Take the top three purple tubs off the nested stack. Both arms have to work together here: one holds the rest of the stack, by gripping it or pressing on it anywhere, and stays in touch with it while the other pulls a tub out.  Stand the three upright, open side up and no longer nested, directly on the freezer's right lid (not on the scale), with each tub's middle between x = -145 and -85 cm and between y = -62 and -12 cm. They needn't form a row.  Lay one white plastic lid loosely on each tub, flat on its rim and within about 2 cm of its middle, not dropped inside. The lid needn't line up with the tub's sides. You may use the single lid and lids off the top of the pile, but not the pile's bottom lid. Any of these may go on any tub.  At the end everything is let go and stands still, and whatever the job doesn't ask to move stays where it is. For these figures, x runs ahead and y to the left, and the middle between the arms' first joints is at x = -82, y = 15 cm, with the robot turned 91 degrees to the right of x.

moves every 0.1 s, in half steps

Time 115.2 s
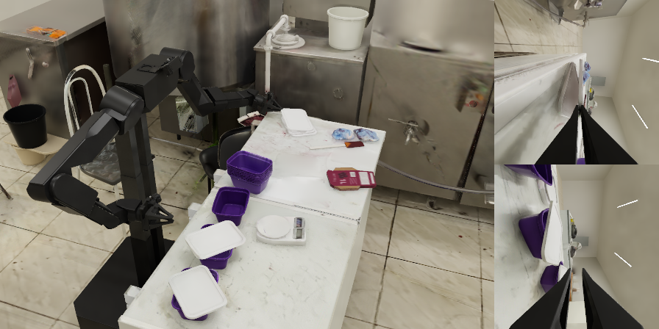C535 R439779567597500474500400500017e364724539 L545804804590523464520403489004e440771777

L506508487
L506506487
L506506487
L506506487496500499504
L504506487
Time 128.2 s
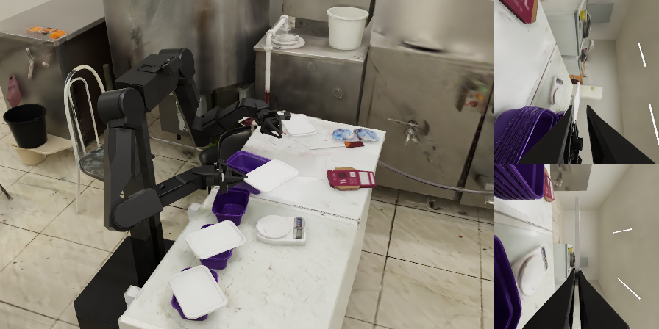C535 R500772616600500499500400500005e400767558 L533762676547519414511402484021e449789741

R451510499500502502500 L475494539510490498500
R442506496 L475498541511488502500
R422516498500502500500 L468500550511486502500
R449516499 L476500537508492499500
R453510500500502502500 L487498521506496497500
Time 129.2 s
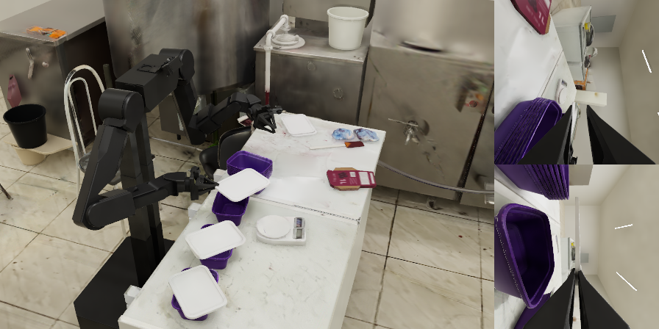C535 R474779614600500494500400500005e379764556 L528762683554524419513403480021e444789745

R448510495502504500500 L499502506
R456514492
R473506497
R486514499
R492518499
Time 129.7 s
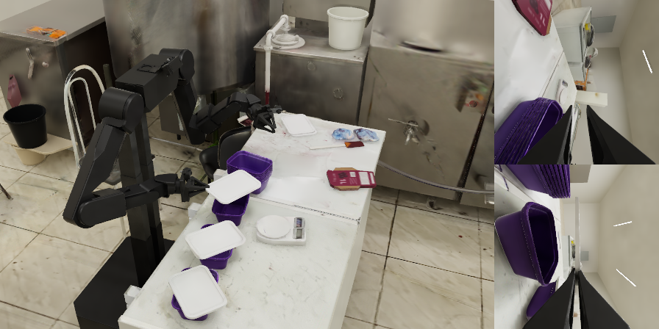C535 R466781613600499492499400499005e374762556 L527762683554524419513403479021e443789746

R492526499
R492526499
R494522499
R494520501
R494520501
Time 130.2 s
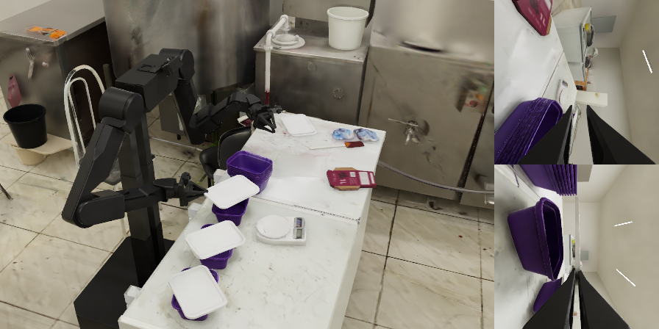C535 R465785612600500491500400500005e373763556 L527762683554524419513403479021e443789746

R494518501
R496512503
R499506504
R499504504
R499504504
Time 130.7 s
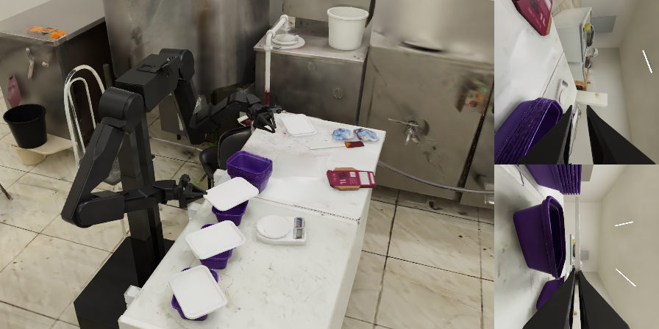C535 R464787611600500491500400500005e372763556 L527762683554525419513403479021e443789746

R501502504
R501502504
hold
hold
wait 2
R501522504
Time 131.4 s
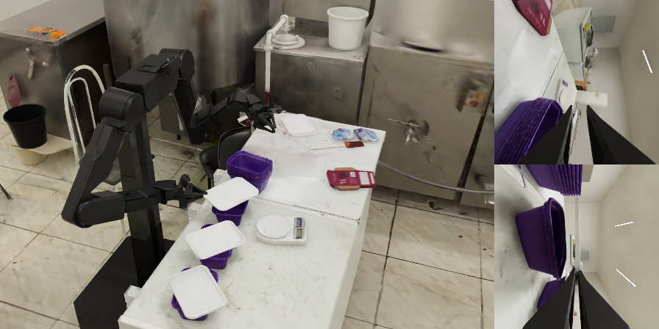C535 R464787612600500491500400500005e373763557 L527762683554525419513403479021e443789746

R503546506
R501554504
R500546498
R499524496
R500510498
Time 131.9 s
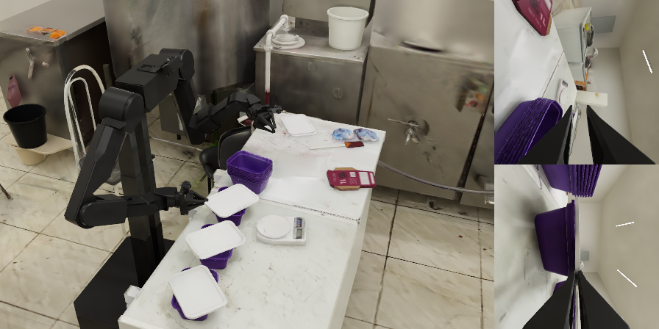C535 R465796613600500491500400500005e373767560 L527762683554525419513403479021e443789746

R498500500500502500514
R498500500500502500514
R498500502500500500511
hold
hold
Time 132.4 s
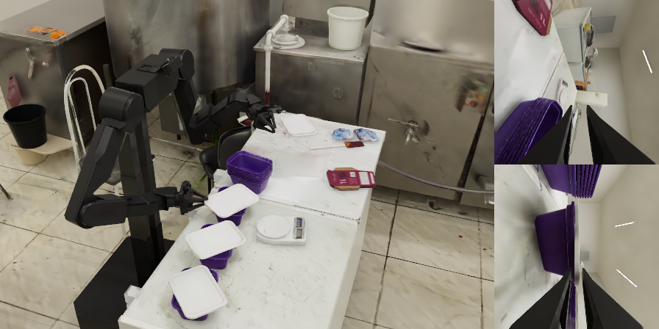C535 R465796613600500491500400500017e372766560 L527762683554525419513403479021e443789746

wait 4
R476496500
R452494503
R438458507
R442420504
R454398504
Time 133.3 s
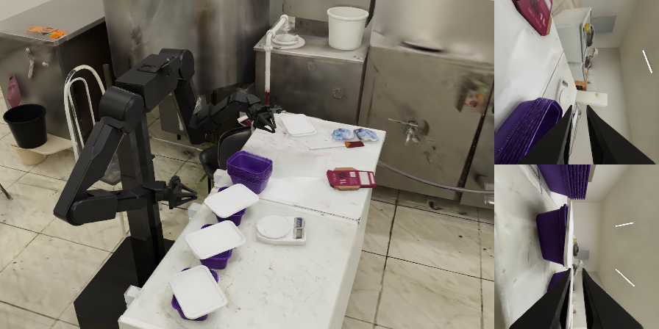C535 R453788614600501491501400502017e367761558 L527762683554525420513403479021e443789746

R465404506506498497500
R480442504
R494470501
R500494500e492500503
Re492500503
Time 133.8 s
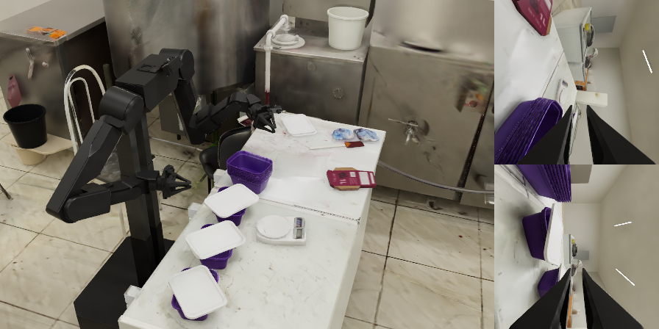C535 R449779615600501491501400500017e364756555 L527762683554525420513403479021e443789746

hold
R504496497
R504496499
R504496499
R504496499
hold
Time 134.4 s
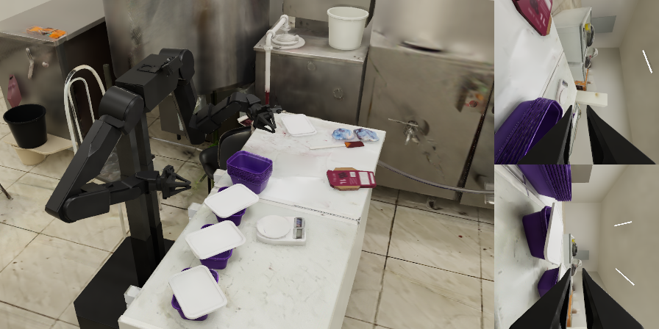C535 R449779615600501491501400500017e363756555 L527762683554525420513403479021e443789746

hold
hold
hold
hold
hold
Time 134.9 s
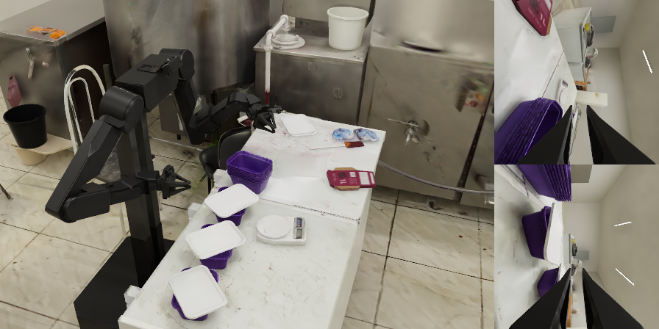C535 R449779615600501491501400500017e363756555 L527762683554525420513403479021e443789746

hold
hold
hold
hold
hold
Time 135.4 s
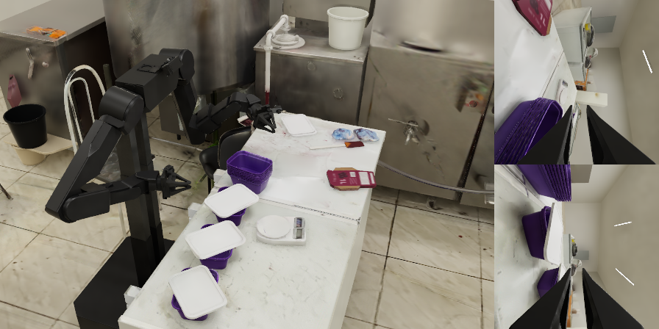C535 R449779615600501491501400500017e363756555 L527762683554525420513403479021e443789746

done
